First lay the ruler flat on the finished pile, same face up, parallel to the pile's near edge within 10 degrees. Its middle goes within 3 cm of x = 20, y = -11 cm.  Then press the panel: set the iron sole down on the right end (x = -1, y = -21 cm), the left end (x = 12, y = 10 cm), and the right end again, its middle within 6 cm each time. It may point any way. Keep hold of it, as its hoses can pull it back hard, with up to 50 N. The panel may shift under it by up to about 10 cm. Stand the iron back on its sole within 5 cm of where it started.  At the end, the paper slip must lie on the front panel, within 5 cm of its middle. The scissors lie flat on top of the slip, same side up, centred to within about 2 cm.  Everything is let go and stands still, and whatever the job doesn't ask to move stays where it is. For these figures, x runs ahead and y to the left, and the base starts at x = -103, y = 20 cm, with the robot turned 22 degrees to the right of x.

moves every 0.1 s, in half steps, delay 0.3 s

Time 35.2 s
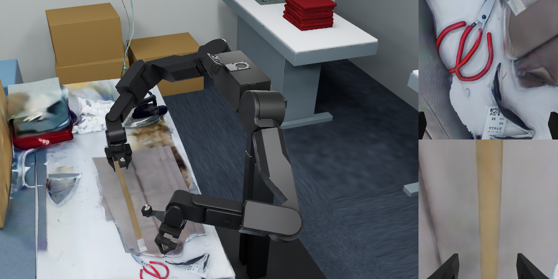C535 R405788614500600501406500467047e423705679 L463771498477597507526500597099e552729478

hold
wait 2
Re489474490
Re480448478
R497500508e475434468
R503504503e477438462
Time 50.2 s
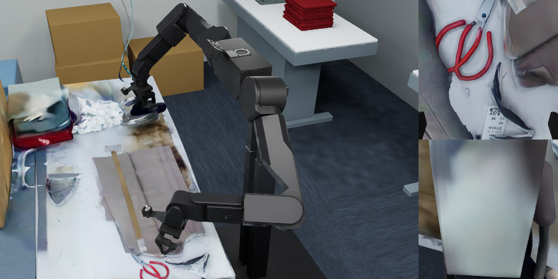C535 R417771718499600502437498578027e465663730 L464772498477597507526499597099e552720479

R499476419495488509490
R500476411491488507490
R502478405492484505490
R504480406492484506490
R506480400492484506490
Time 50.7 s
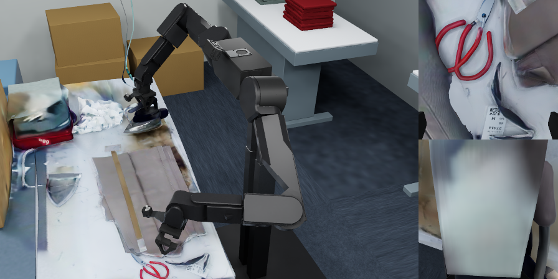C535 R422770703498600501432497573027e465663730 L464772498477597507526499597099e552720479

R511482400492482504490
R516482397490482503490
R516484395490482503490
R519484399491482501490
R523486400491482501490
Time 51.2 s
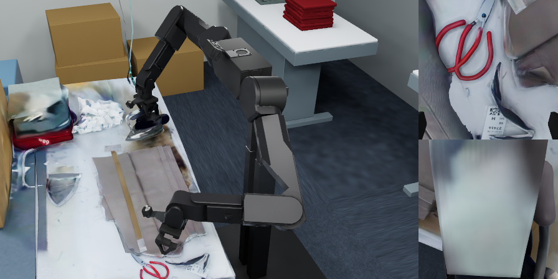C535 R425770687497600501426497568027e461665728 L464772498477597507526499597099e552720479

R525486401491482501490
R527484395490480499490
R530484392487478500490
R530482387487478500490
R534482387488478498490
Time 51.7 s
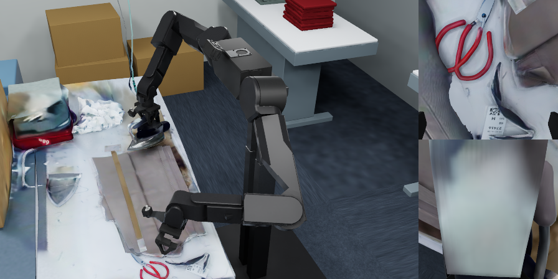C535 R429770671497600500421497562027e453669723 L464772498477597507526499597099e552720479

R537482386487476500490
R538480382487476500490
R543478381486476497490
R546478378484474496490
R546476378484474498490e444524431
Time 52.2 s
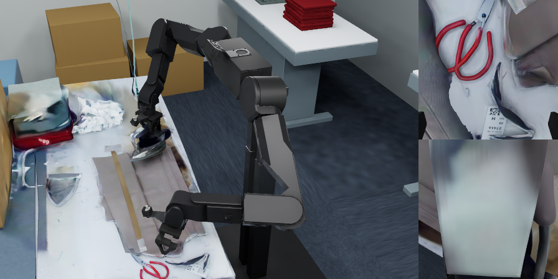C535 R432771655496600500417497555027e443675715 L464772498477597507526499597099e552720479

R544480382484474498490e447524428
R541478385484472498490
R532472405484478498490
R529484425484482498490
R525498441484486498490
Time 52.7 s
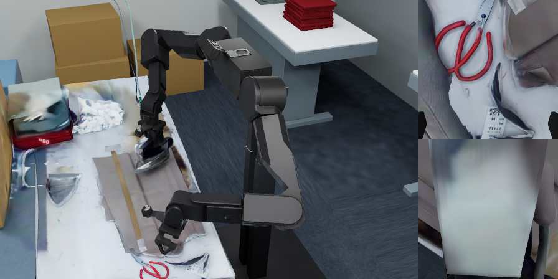C535 R437773639498600500412498548027e434682703 L463772498477597507526499597099e552720479

R524498445485486499490
R524494449488486498490
R526490450488486498490
R524492449488486498490
R526496450487486495490
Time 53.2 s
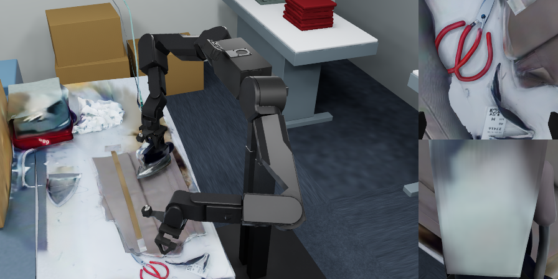C535 R438776635498600499411499546027e431685699 L463772499477597507526499597099e552720479

R526494450487486495490
R526492450486488497490
R525488447486488497490
R528490446487486495490
R530494447487486495490
